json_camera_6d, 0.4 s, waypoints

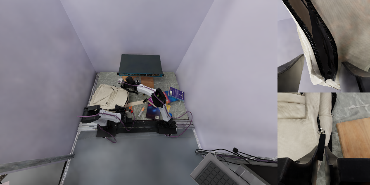R -177 -53 1012, -78 1 62, 25 -91 32, 10. L -221 156 912, -18 -59 79, 2 80 60, 56. Camera 975, 3 -51 -86
{"right": {"position": [-0.177, -0.053, 1.012], "rotation": [-0.570, -0.407, -0.714, 0.248, -0.914, 0.323], "gripper": 0.010}, "left": {"position": [-0.221, 0.156, 0.912], "rotation": [0.984, -0.125, 0.129, 0.023, 0.800, 0.600], "gripper": 0.056}}

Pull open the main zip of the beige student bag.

{"right": {"position": [-0.178, -0.052, 1.010], "rotation": [-0.567, -0.405, -0.717, 0.242, -0.914, 0.325], "gripper": 0.000}, "left": {"position": [-0.219, 0.151, 0.909], "rotation": [0.985, -0.140, 0.106, 0.043, 0.779, 0.626], "gripper": 0.055}}
